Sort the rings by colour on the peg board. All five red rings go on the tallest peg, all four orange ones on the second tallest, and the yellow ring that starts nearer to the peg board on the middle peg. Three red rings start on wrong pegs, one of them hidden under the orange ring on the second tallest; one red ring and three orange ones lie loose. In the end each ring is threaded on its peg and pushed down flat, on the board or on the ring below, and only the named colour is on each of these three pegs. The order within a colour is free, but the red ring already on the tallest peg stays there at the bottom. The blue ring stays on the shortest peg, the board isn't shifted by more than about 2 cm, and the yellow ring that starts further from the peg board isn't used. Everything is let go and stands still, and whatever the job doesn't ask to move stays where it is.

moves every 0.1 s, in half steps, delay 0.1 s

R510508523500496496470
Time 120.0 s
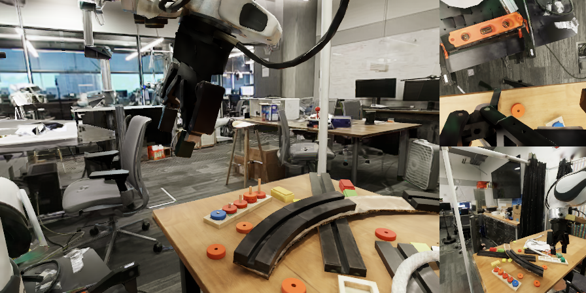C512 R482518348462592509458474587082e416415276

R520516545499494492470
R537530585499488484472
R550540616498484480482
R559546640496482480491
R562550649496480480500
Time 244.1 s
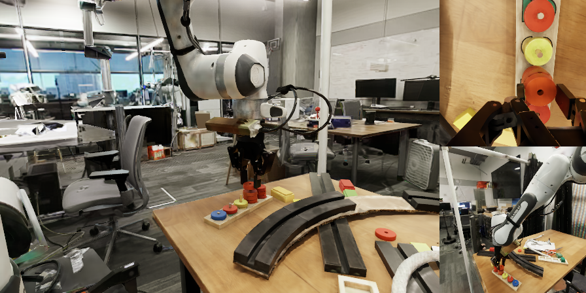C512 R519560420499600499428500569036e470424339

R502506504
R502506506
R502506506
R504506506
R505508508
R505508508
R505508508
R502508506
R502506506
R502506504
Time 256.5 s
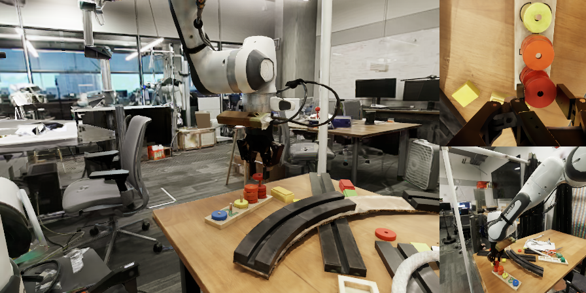C512 R526557427500600500427500569036e473427342

R500508498
R500510500
R500512502
R502510504
R504510506
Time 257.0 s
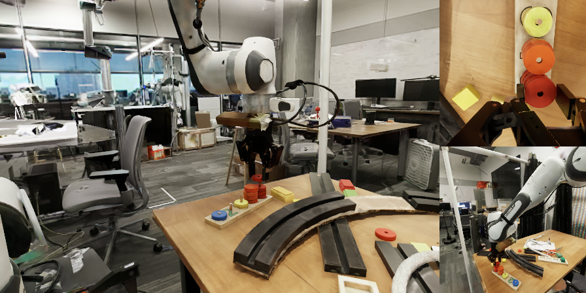C512 R526557426499600500427500569036e473427342

R507508507
R507508509
R507508509
R509508511
R509508511
R509508513
R509510513
R509510513
R509510515
R511510515
R511510515
R509510511
R507510507
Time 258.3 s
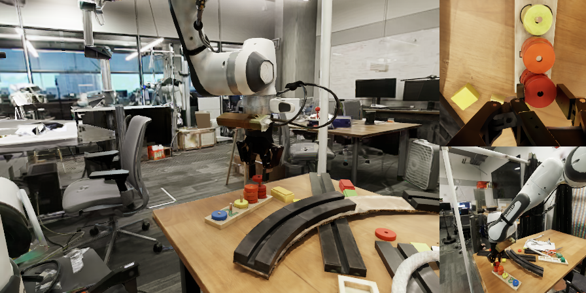C512 R526558427500600500427500569036e473427343

R502510504
R502506502
hold
R502496500
R502496500
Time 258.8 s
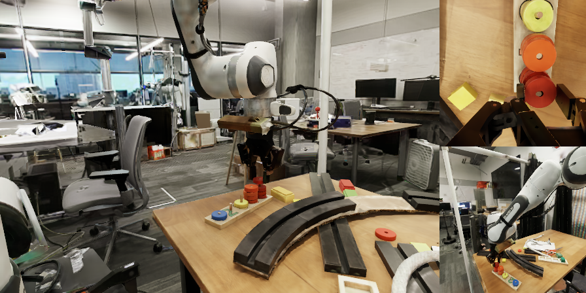C512 R527560428500600501427499569036e474428344

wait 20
R502510500
R504520504502500498490
R504526504
R504532504
R502532506
R502528506
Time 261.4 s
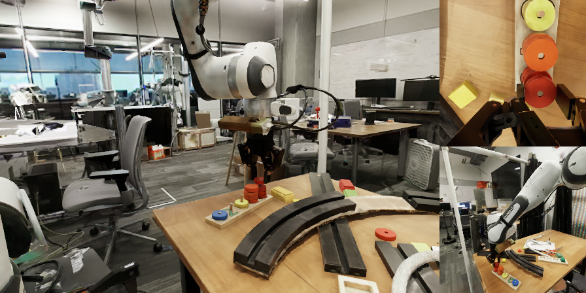C512 R527560428500600501427500568036e474428344

R502522506
R502518506
R498504496498500502517
R491494487496500504517
R491472489496500504516
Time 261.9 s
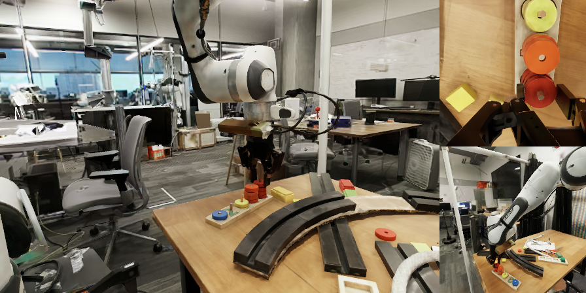C512 R527562428500600501427500568039e474429345

R491456489496500504510
R502440480496498504500
R514432471496496504500
R544444446496484504500
R568462424496472504500
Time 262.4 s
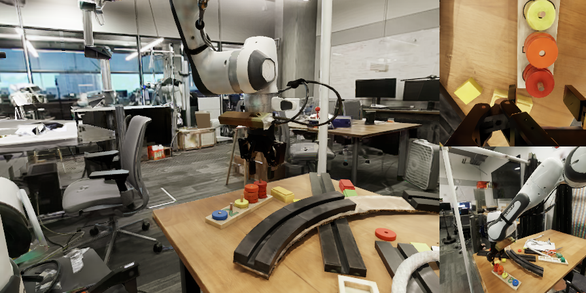C512 R528556427501600500427501568052e474427342

R593480404498462504500
R602492393498456506500
R603496389498454506500
R602496393498452506500
R598494400500452506500
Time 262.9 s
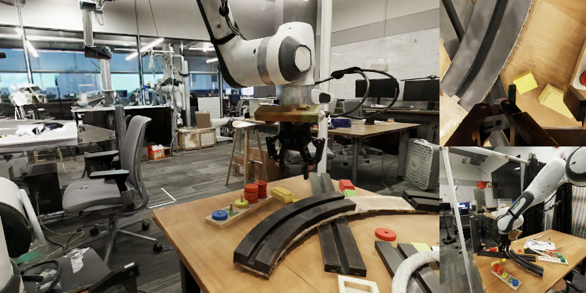C512 R548553410502600499414502552052e478426336

R599494406500452506500
R601494410500450506500
R605496413500450506500
R608500417503452508500
R608504421503454508500
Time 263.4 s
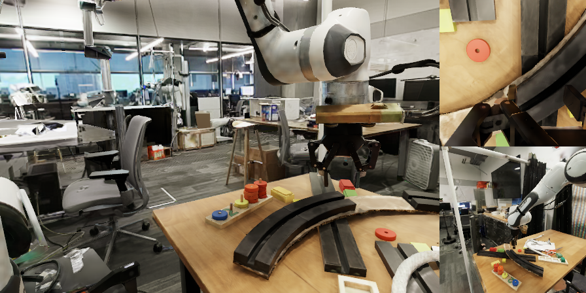C512 R568552390503600499404503526052e485426329

R595522434503462508500
R580540449503470508500
R550560476503478508500
R530572496503486508500
R515554509504490506500
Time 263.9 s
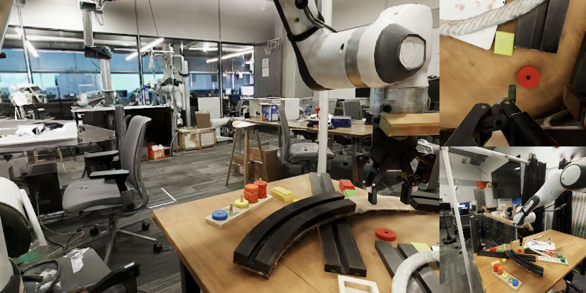C512 R583556376502600498400502509052e493431325

R511534515504492504500
R511512515506492502500
R511500513506494502500
R511496513506494502500
R509498511506494502500
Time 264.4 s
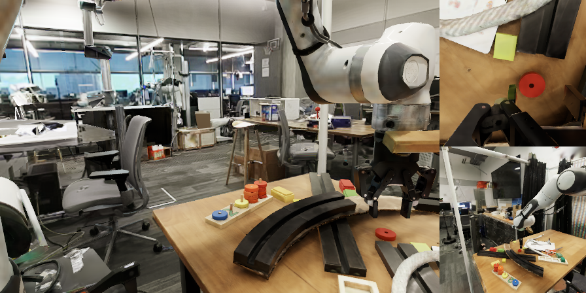C512 R584562376500600498400501508052e496435326

R505502510504496504500
R502504506
R500506504
R498504502
R496500502
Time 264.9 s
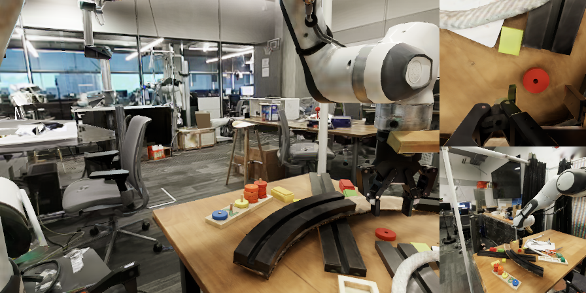C512 R586562377500600500400500505052e497435326

R496498500
R494496500
R496496498
R496498498
R498498498
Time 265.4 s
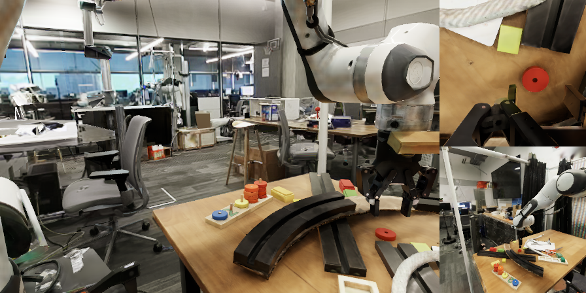C512 R585562378499600500400499505052e497436326

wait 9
R498516502
R498532504
R498548504
R500560506
R504560506
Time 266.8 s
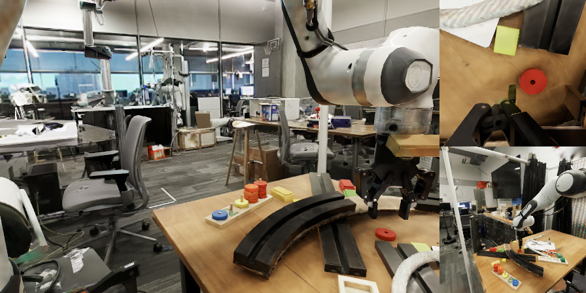C512 R584565378498600499400498505052e498437327

R511556507
R515544507502500494500
R517532507501500492500
R519522507501500492500
R517516507502500494500
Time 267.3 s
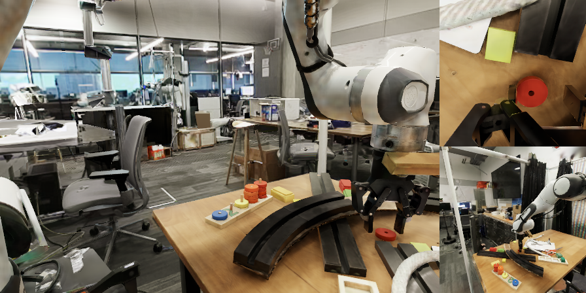C512 R583571378497600499400497505052e500440328

R516512505502500494500
R516512505502500494500
R516512505502500494500
R512512503
R508510503
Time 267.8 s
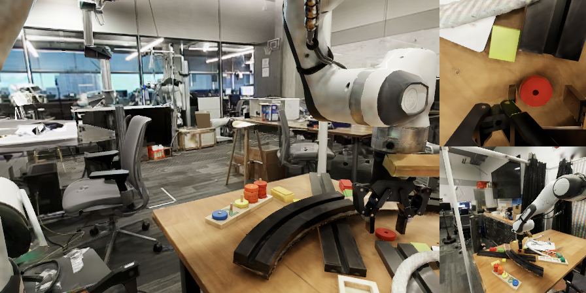C512 R584572378498600500400498505052e500440328

R504506502
R504502502
hold
hold
hold
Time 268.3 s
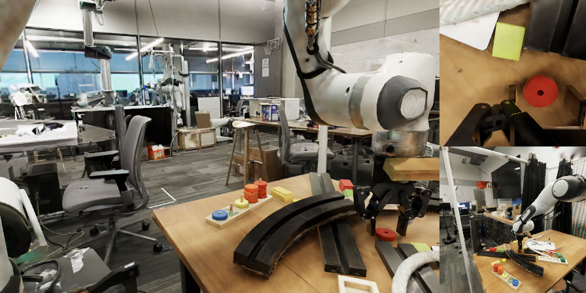C512 R585573379500600501400499505052e501441328

hold
R498500496
R498500496
R498500496
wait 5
R496500498
R496500498
hold
hold
R496500498500502500460
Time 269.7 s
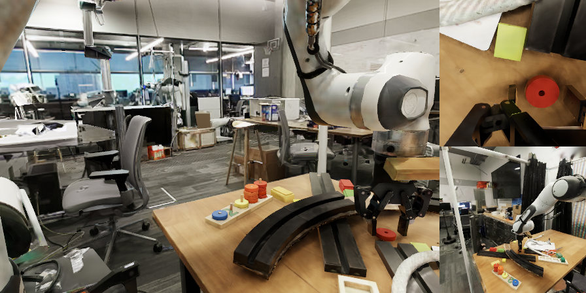C512 R585573378500600500400500505052e501441328

R498498500500500500460
R498498500500500500460
R500498500500500500460
R498498500500500500463
R498498500500500500463
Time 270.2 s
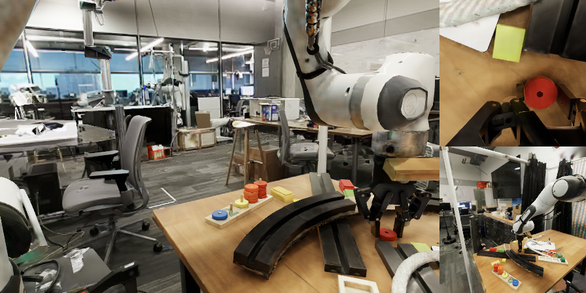C512 R585574378500600500400500505037e501441328

R498498500500500500463
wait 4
R498488498
R496480498498500502490
R496464498
R494452498
R494432498
R494418498
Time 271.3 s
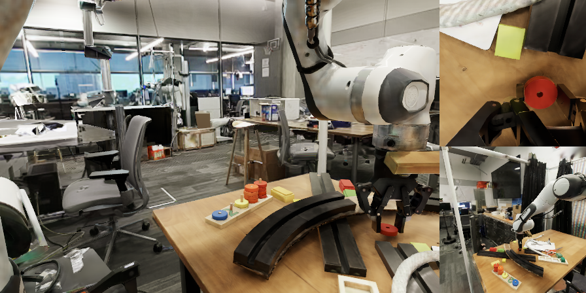C512 R586570378500600500400500505037e500439328

R479406510500506502490
R464398521500510502490
R431422546500520502490
R407446566500528504490
R384474584500534504490
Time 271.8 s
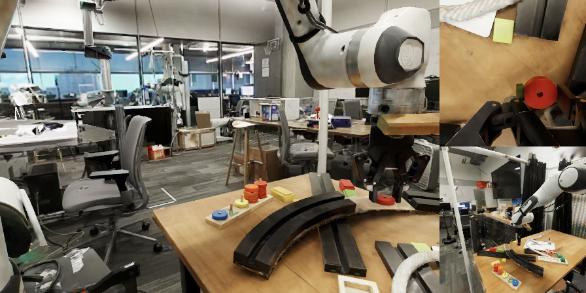C512 R582554382501600499401501512037e493432327

R373492591502540504490
R371498593502542502490
R377498594504544500490
R383496594504544500490
R387494591504544500490
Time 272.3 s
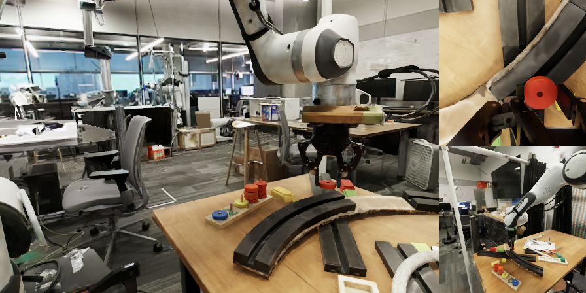C512 R559553400499600498406500535037e483427332

R389494591504546498490
R391494593506546498490
R397494589506544498490
R402494584504540498490
R421500571504530500490
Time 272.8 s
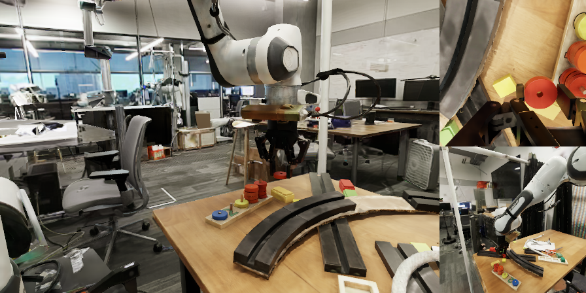C512 R536553418499600498419500559037e475425338

R435504561504522500490
R465518539504514500490
R488532521504508500490
R505530510
R513526507
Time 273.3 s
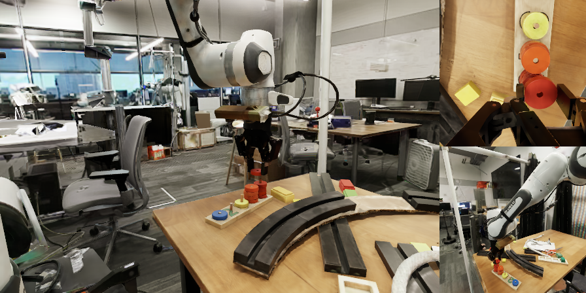C512 R525554426500600499426501567037e471425341

R513518511
R509510513
R507508515
R507506515
R507506513
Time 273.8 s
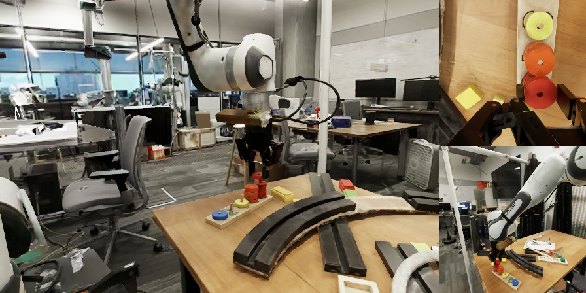C512 R526556425500600499427501568037e472426342

R505506512
R503504510
R501502510
R500500506
hold
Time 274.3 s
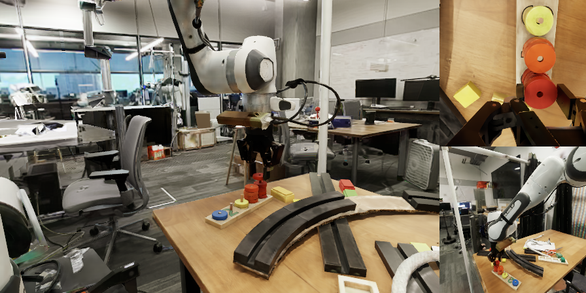C512 R526557427500600500427500569037e472427343

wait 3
R498502498
R496506500
R496508500
R498510500
R500508500
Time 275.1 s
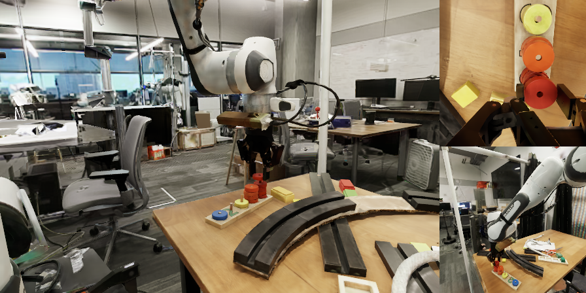C512 R526557427500600500427500569037e472427343

R502506502
R502504504
R502502504
R502502504
R502502504
